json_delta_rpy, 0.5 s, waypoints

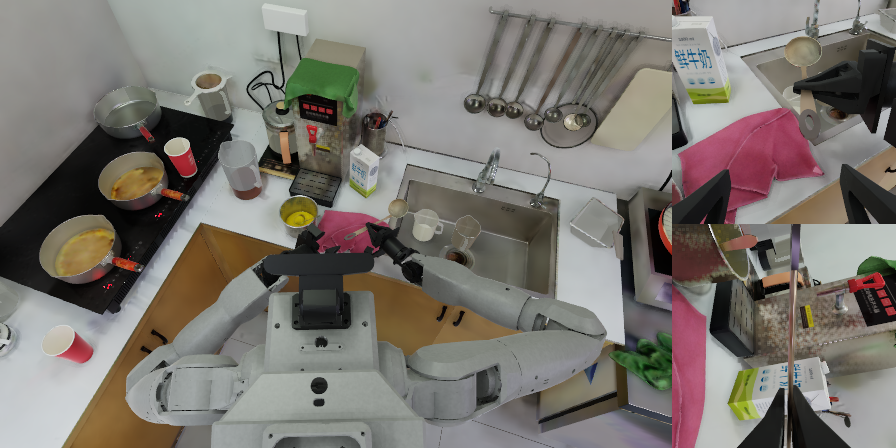R 558 -140 386, 79 62 -6, 21 -17 96, 4. L 478 -11 428, 62 -71 -33, -75 -66 -1, 67. Camera -164 -28 1492, 55 0 -83, -2 -100 -1

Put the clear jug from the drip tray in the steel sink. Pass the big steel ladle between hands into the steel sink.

{"right": {"position": {"x": -1.8, "y": -195.6, "z": -33.4}, "rotation": {"roll": -12.6, "pitch": 19.1, "yaw": -20.8}, "grip": 0.00}, "left": {"position": {"x": 41.2, "y": 179.8, "z": 28.4}, "rotation": {"roll": -1.2, "pitch": -1.4, "yaw": 25.7}, "grip": 1.00}}
